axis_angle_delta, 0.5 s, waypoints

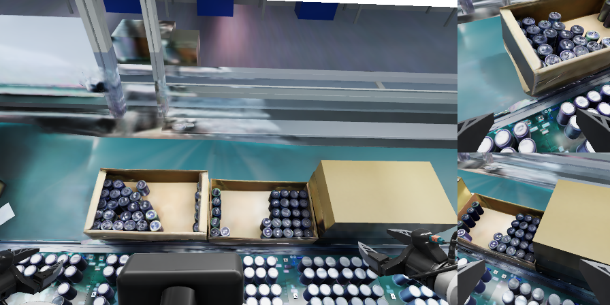R 257 -416 348, 77 30 -57, 37 -93 0, 89. L 257 418 227, 75 -28 -60, -37 -93 -3, 90. Camera -29 -38 951, 69 -3 -73, 0 -100 3

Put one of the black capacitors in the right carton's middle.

right position: 5.0 5.0 0.0; rotation: -0.64 0.28 0.71 6.3; gripper: 8.5
